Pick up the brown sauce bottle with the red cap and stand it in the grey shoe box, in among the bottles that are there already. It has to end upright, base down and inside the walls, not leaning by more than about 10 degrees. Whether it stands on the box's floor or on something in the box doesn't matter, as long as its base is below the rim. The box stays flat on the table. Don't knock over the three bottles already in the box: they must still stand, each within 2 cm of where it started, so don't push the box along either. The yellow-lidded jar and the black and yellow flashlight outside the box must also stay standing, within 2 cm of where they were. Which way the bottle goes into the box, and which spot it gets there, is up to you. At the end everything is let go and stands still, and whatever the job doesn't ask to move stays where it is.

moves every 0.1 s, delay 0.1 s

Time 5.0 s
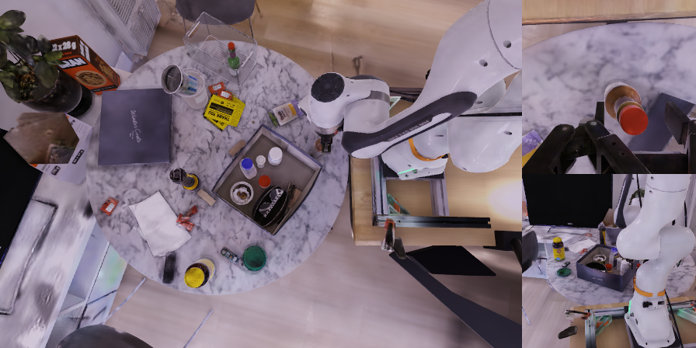C580 R557714316525597498491500400061e616559309

R499511502
R499511502
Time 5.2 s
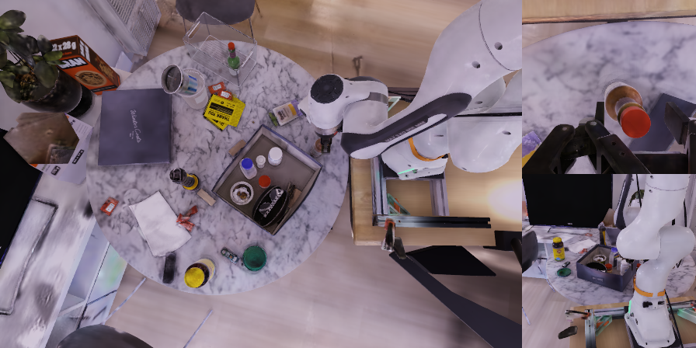C580 R557715316525597498491500400061e614559310

R499508502
R499505502
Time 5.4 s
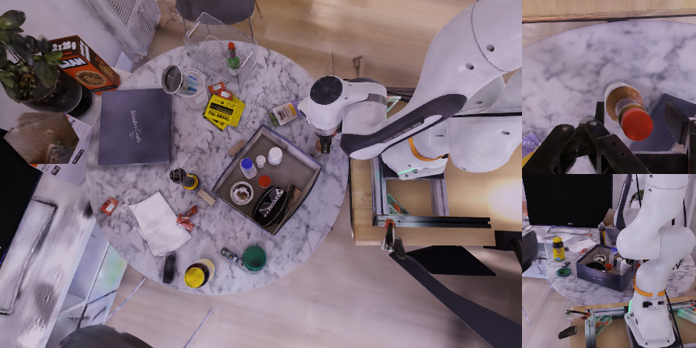C580 R557717316525597498491500400061e613559310

R498502502
R498501502
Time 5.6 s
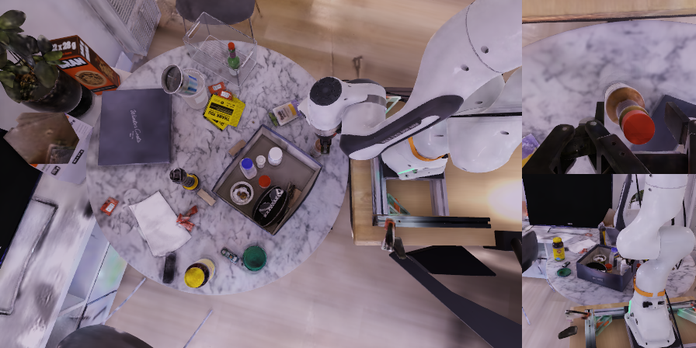C580 R558717316525597498491500400061e611560310

R497500502
R497500502
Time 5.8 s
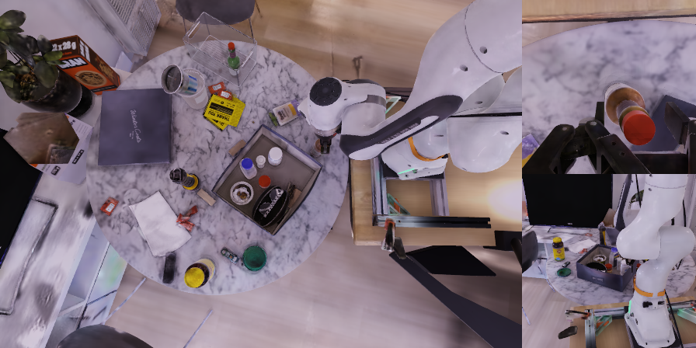C580 R558718316525597498491500400061e611560310

R498500502
hold
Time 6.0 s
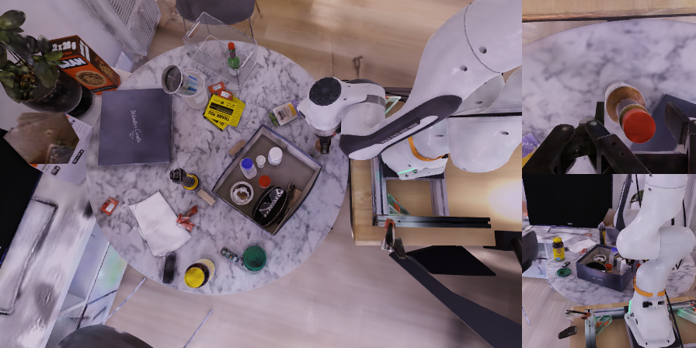C580 R557717316525597498491500400061e611560310

hold
hold
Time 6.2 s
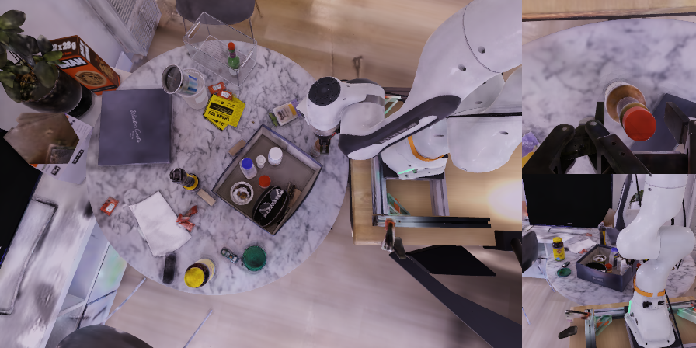C580 R557718316525597498491500400061e611560310

hold
hold
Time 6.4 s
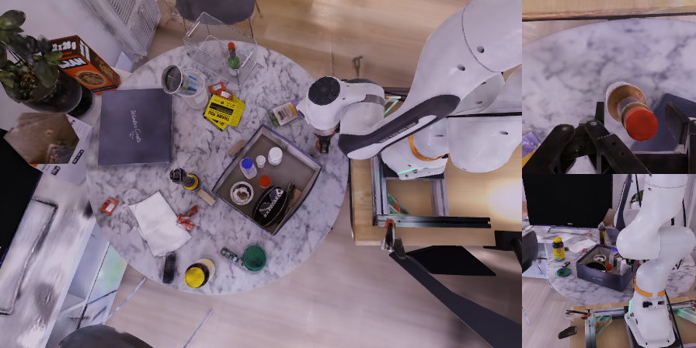C580 R557718316525597498491500400062e610560310

R500499500500499499460
R500499499500499499460
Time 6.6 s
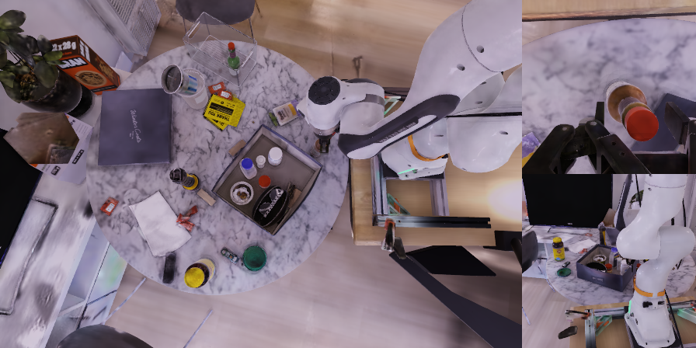C580 R557718317525597498491500400060e610560310

R501499499501500499460
R501499499501500499460
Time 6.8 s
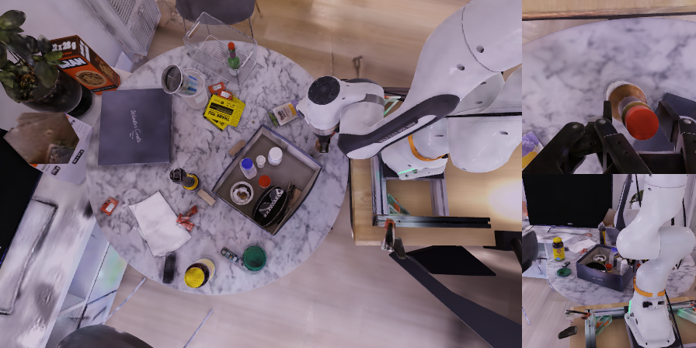C580 R557718317525597498491500400044e610560310

R502499499501500499461
R502499499501500499470
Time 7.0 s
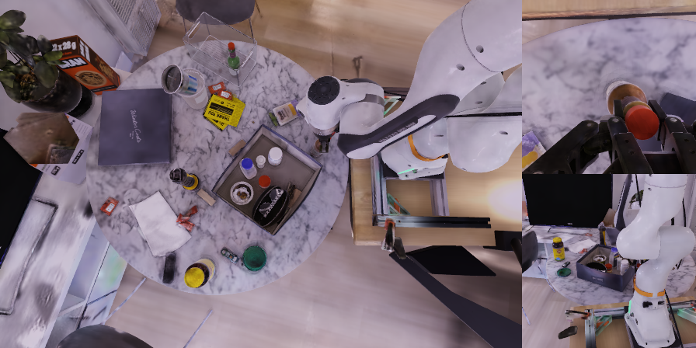C580 R557718317525597498491500400029e610560310

R501493499501500499473
R501487500501500499473
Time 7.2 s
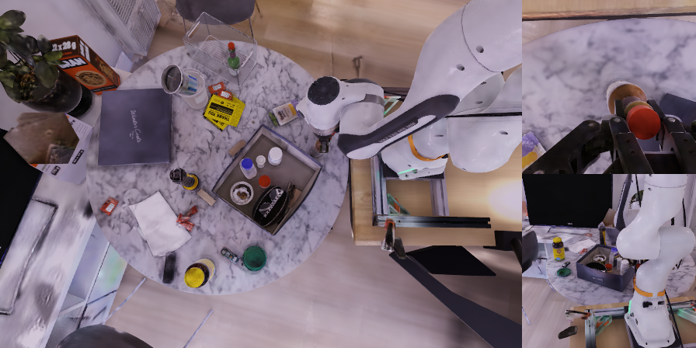C580 R557718316526597498492500400027e610560310

R500472500501500500473
R498459501
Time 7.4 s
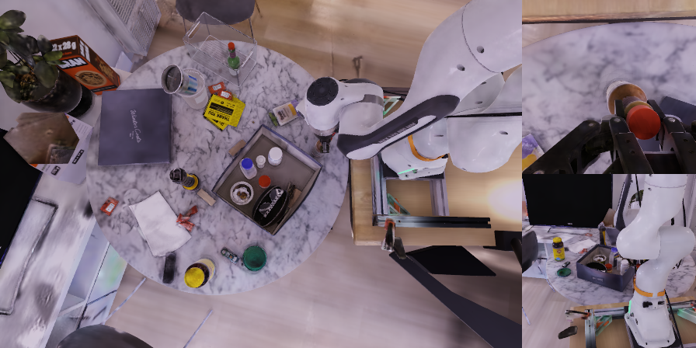C580 R558717316528596498492500400027e611560310

R497441500
R496429499501501503490
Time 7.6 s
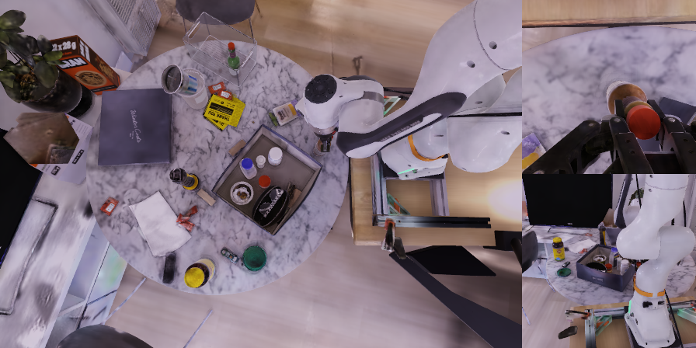C580 R557713316529596498493500400027e615559309

R493423496501501504490
R491422493501501504490
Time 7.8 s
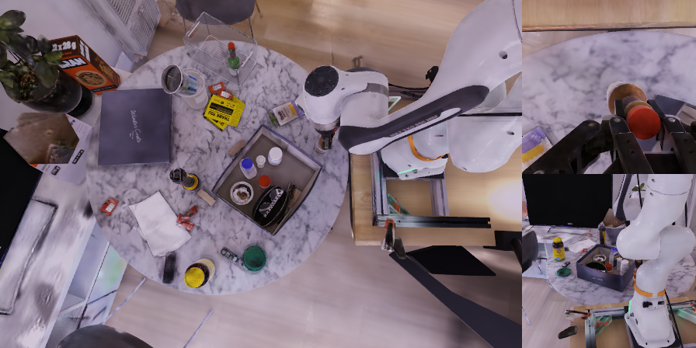C580 R556704316530596498493500400027e624559309

R482428485501501504490
R475435478501502504490
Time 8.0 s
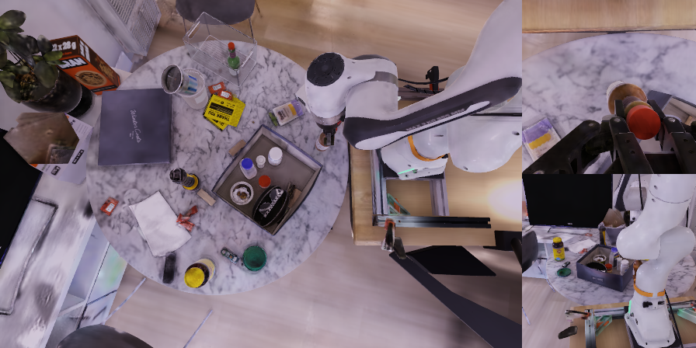C580 R555693316529596498493500400027e633559308

R467454470500502503490
R462470464
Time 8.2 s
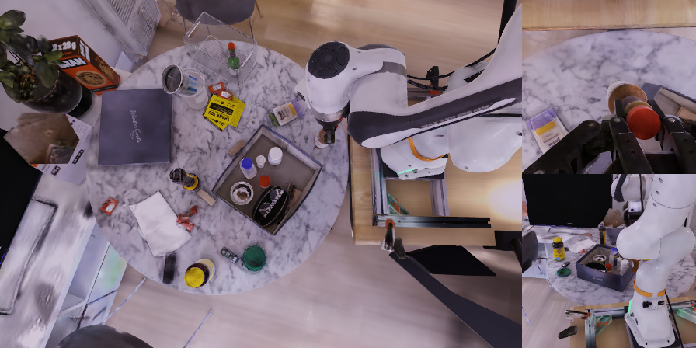C580 R551683314527596500493501400027e638560307

R463484465
R463496466
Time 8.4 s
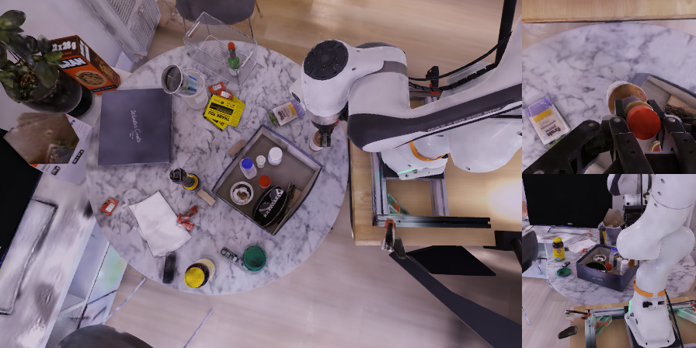C580 R546679310525597500493502400027e637560307

R465502469
R467505472
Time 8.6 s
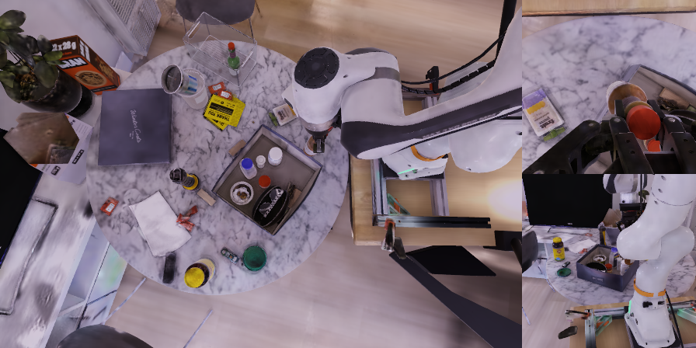C580 R542678306525597500493502400027e633559307

R470506476
R475504480
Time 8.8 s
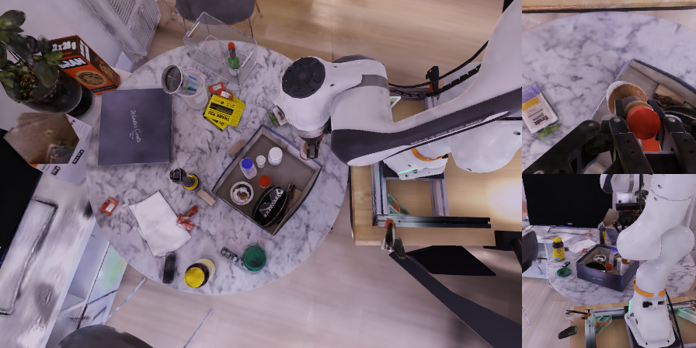C580 R538679302526596500493502400027e628559307

R479506484
R482507486498502502490
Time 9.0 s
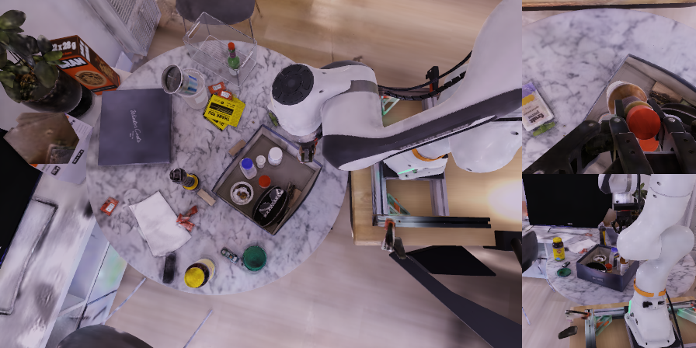C580 R536680301528596500493502400027e624559306

R485508487498502502490
R487508488499502502490
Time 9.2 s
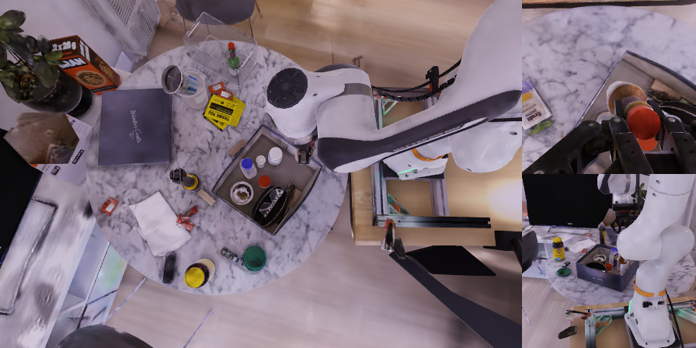C580 R534681300528596500493502400027e621559306

R487507488499502502490
R487507488499502503490
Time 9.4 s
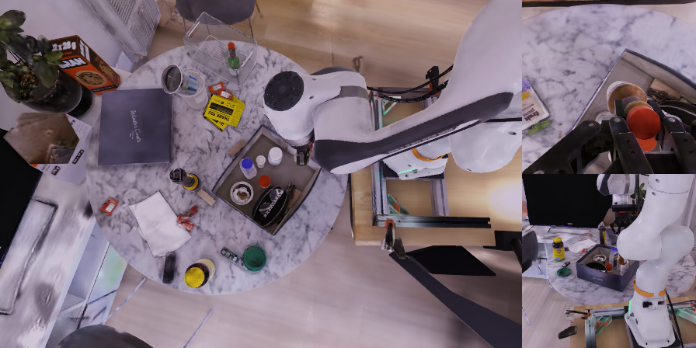C580 R533683299528596500493502400027e619559306

R487507488499502503490
R489504489499502503490
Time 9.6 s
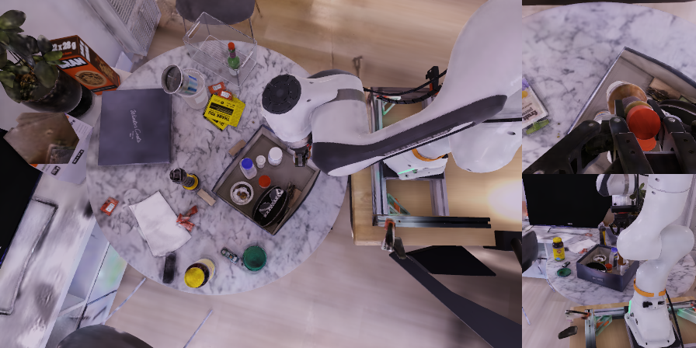C580 R533684299528596500494502400027e618559306

R491502491499502503490
R492500492499502503490
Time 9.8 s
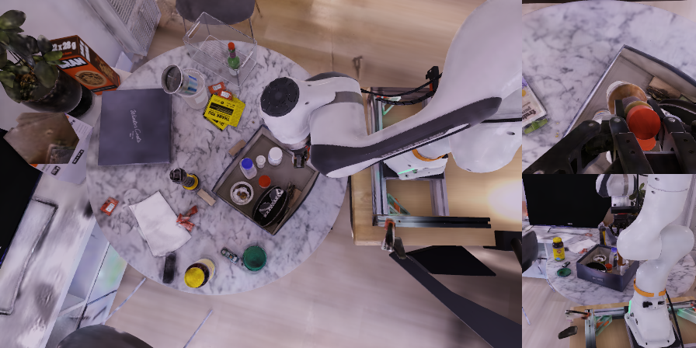C580 R532685298528596500494502400027e617559306

R492498492499502503490
R492498492499502503490
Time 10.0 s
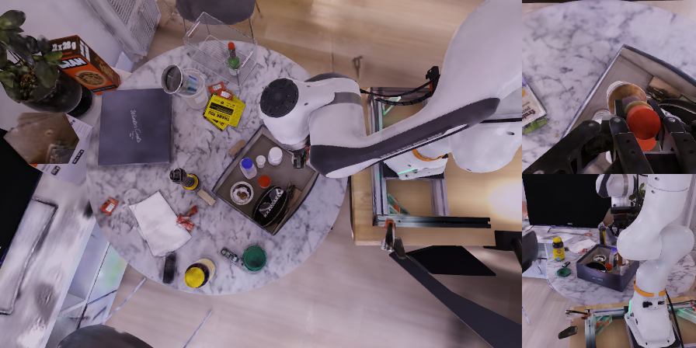C580 R532685298528596500494502400028e616559306

R492498492499502503490
R494498493499502502490
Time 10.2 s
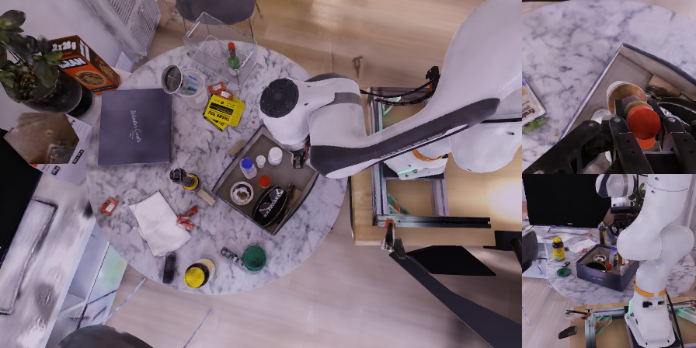C580 R531685298527596500493502400028e616559306

R497499496
R498500498
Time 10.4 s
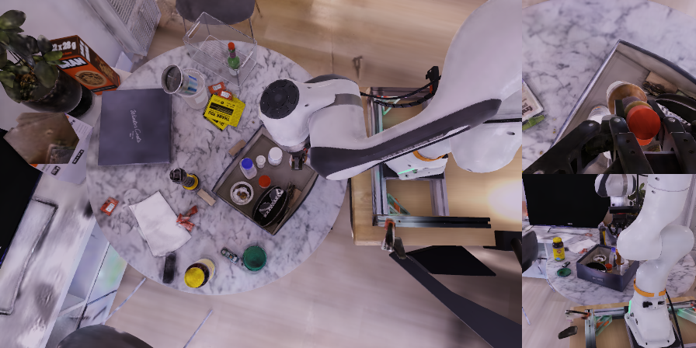C580 R530685296526596499492501400028e616559306

hold
hold
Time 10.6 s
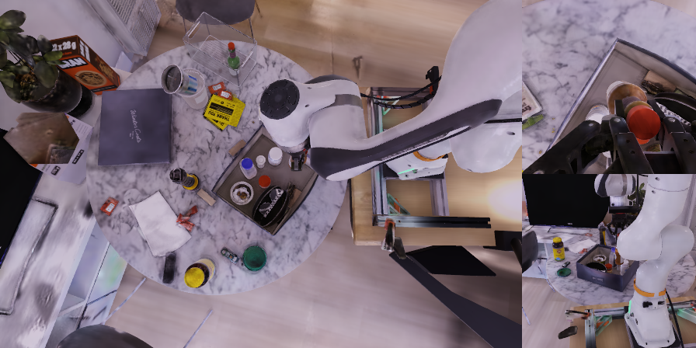C580 R530684296526597499492501400028e616559306

hold
hold
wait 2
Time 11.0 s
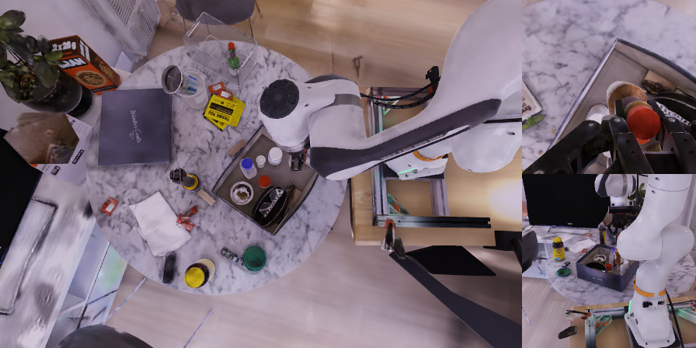C580 R530685296526597499491501400028e616559306

hold
hold
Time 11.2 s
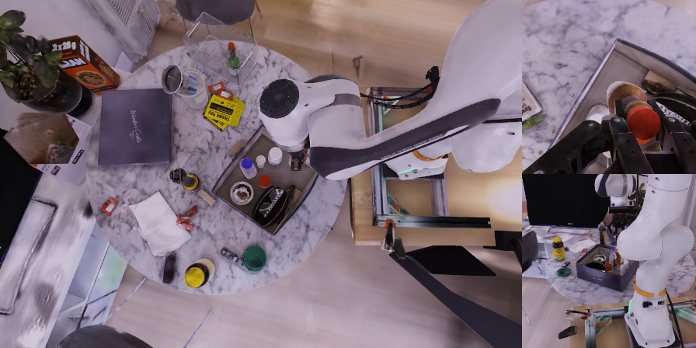C580 R530685296526597499491501400028e616559306

R500515500
R500530500
R502530501
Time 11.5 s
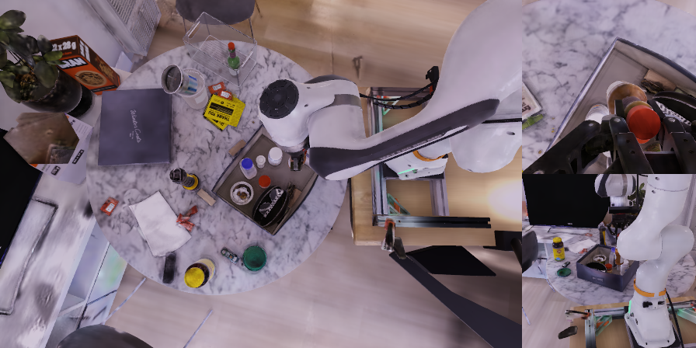C580 R529686296526597499491501400028e615559306

R504538501
R505542501
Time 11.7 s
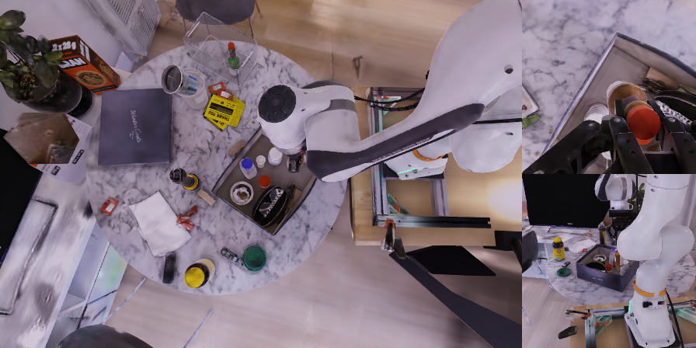C580 R529691296526597498491501400028e612559306

R505546501
R505535501
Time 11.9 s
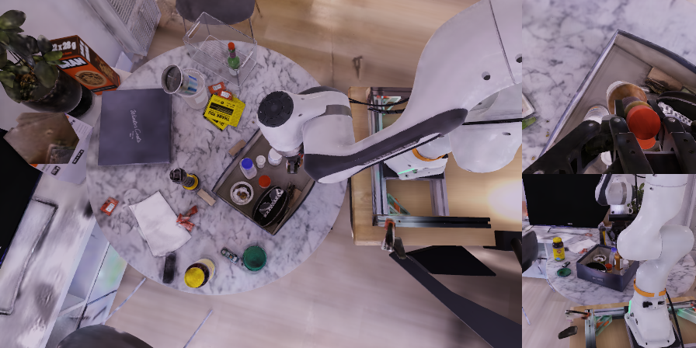C580 R529696296526597498491501400028e608560306

R505533501
R504529501
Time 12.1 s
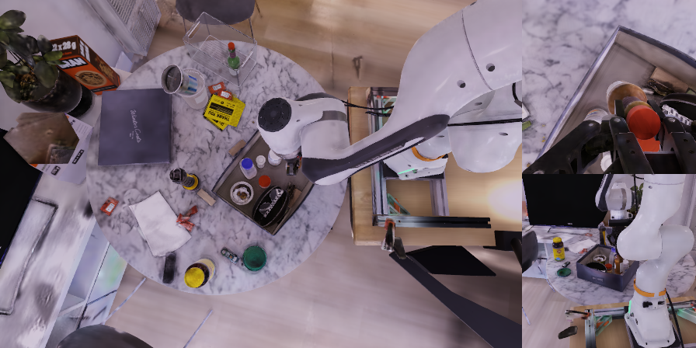C580 R529702296526596498491501400028e603561306

R505527501
R506525502
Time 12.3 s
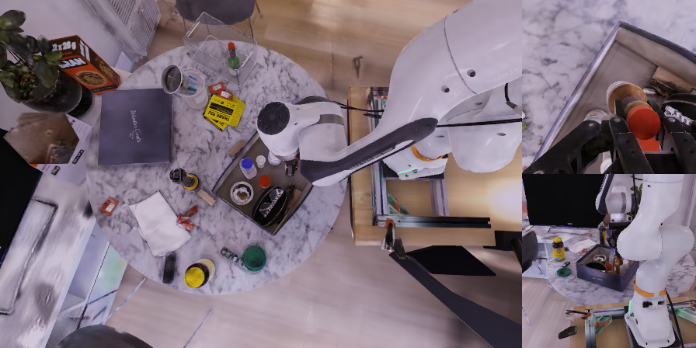C580 R529706296526597498491501400028e600562306

R506522502
R506518502
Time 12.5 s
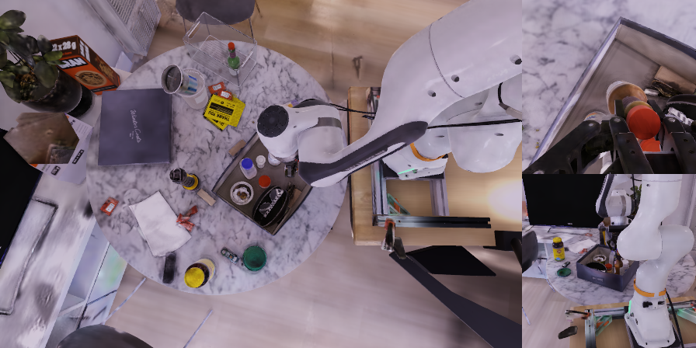C580 R529710296526596498491500400028e597563306

R505514502
R506509502
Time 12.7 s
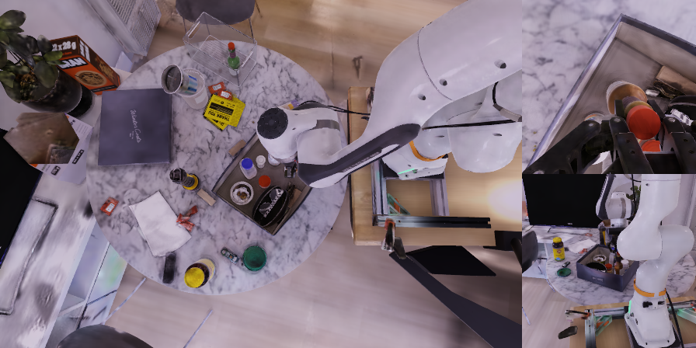C580 R529713296526596498491500400028e595564306

R505508502
R505508502
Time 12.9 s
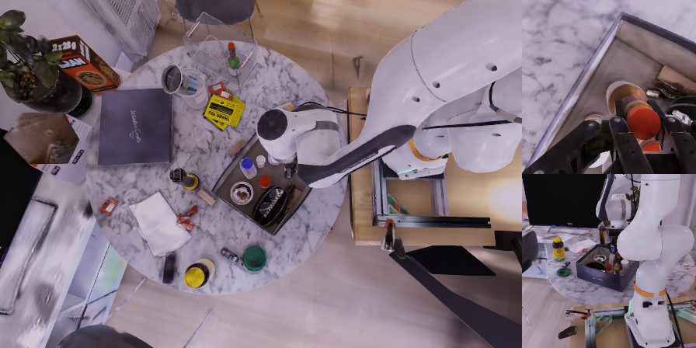C580 R529714296526596498491500400028e593564305

R505509502
R506510502
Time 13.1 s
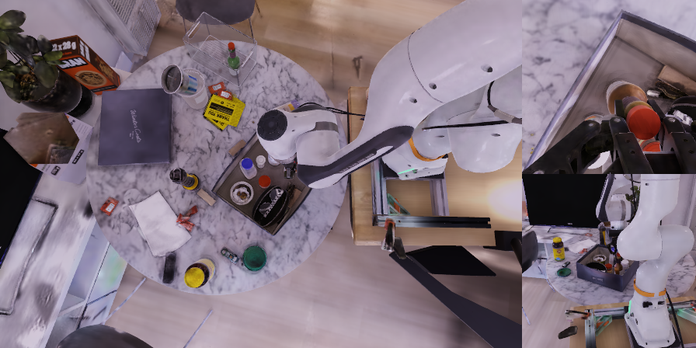C580 R529715296526596498491500400028e592565305

R506507502
R506504502
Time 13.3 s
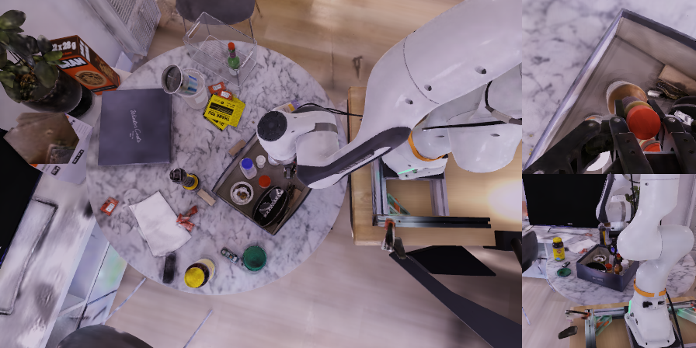C580 R529717296526596498490500400028e592565305

R506502502
R506502502
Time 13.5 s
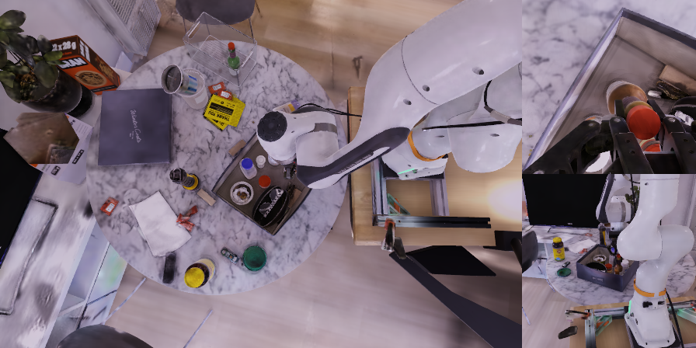C580 R529717296526596498490500400028e591565305

R506502502
R506502502
R506502502
R505502502
R505502502
R505502502
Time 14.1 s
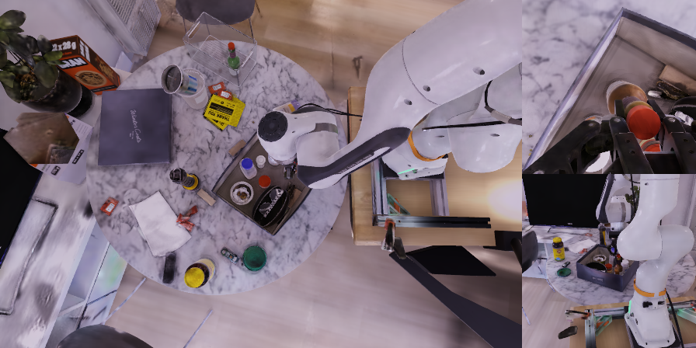C580 R529717296526597498491500400028e591565305

R505502502500499500540
R505502502500499500540
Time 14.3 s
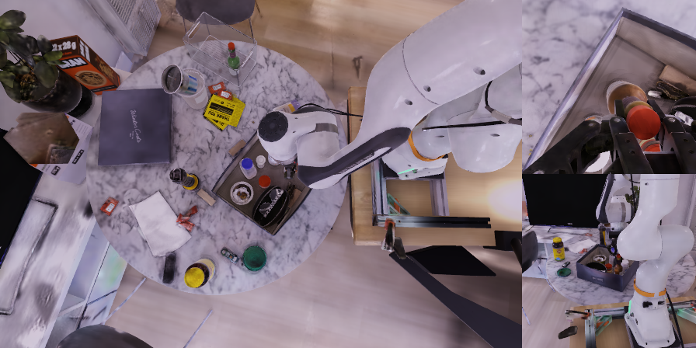C580 R529717296526597498491500400028e592565305

R505501502500499500540
R502499502500499500540
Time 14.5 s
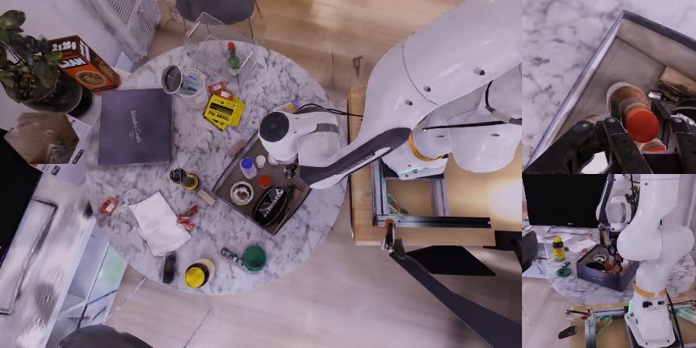C580 R530717296526597498491501400040e592565305

R499488501500499500540
R498478501500500500534
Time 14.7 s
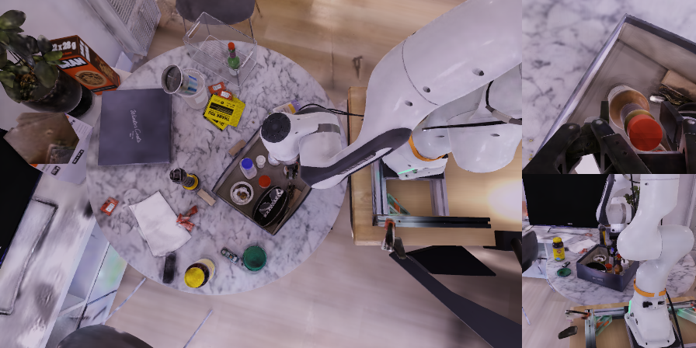C580 R531718296526597498491501400058e592565305

R498458501500500500526
R500441501500500499517
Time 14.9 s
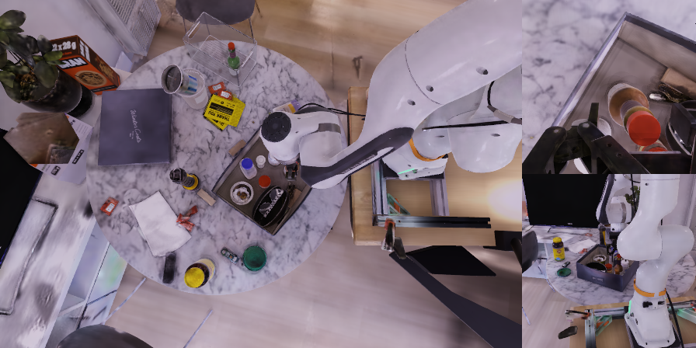C580 R530716296525597499491501400076e593564305

R500428501500500499508
R500422500
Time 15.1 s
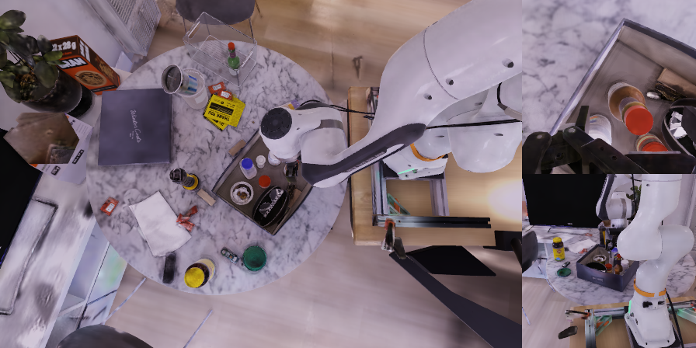C580 R530709296526597499492501400088e599563306

R501441500
R502463500
